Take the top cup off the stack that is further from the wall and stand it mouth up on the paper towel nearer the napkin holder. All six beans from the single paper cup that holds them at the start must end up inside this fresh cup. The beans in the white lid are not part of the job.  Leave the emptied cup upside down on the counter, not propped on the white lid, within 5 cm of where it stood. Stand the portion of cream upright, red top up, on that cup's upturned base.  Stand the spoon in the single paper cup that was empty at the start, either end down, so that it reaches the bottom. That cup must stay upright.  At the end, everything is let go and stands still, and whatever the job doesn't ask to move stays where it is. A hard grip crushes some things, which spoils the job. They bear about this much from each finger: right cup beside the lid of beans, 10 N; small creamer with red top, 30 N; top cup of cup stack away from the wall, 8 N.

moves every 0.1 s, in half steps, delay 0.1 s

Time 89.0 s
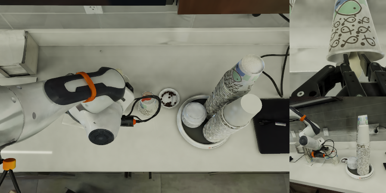C569 R472711351504561579400500505022e422583249

R508502507
R505502506
R503500505
hold
hold
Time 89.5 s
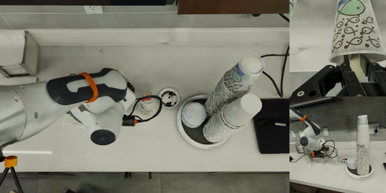C569 R474711352504560580400500505022e422584250

R498482485
R498468470
R494434448
R487400430
R480364424499500504540
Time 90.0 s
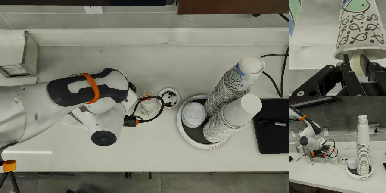C569 R476708350506560580400502506022e423581247

R472340423499498504540
R470374439499496504540
R468418451500494506540
R472464461498494506540
R476494468494494505533
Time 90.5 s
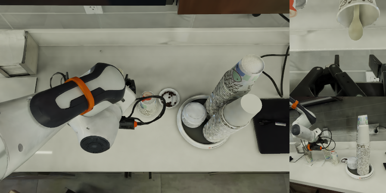C569 R476687344507558581400501508055e428570229

R480506475493496502524
R483504480495496503515
R485500485497498503507
R491494489
R496492493
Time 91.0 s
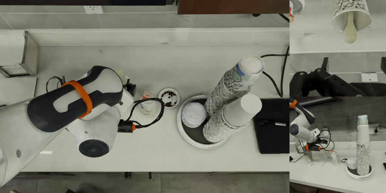C569 R473688341504560580400501505084e429568226

R501492498
R502496501
R502500501
hold
hold
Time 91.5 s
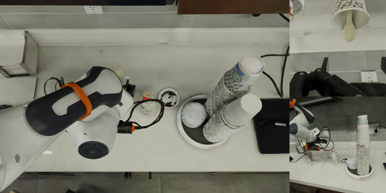C569 R473687340504560580400500505084e429568225

hold
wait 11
R501498504
R501498504
R501498504
R501498504
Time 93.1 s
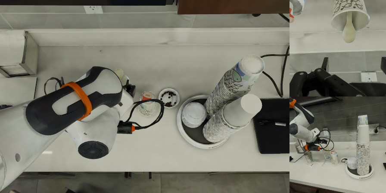C569 R473687340504560580400500505084e429568225

done
